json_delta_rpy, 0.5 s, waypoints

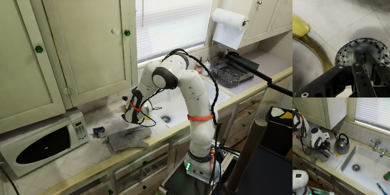R 570 1 76, 37 -7 -93, 18 98 0, 14. Camera -250 738 1105, 52 -60 -61, -76 -66 0

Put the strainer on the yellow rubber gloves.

{"arm": {"position": {"x": -8.3, "y": -5.5, "z": 1.4}, "rotation": {"roll": 0.1, "pitch": 0.7, "yaw": -0.8}, "grip": 0.00}}
